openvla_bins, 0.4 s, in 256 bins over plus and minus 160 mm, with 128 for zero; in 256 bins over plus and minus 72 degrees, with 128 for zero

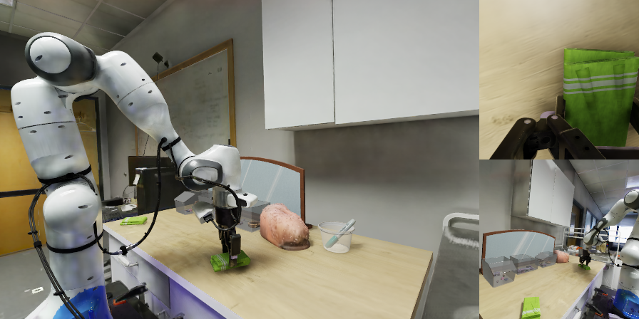R -31 304 712, 3 100 7, -36 -5 93, 64. Camera 352, -3 -100 -4

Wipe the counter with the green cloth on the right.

162 129 84 129 129 128 156
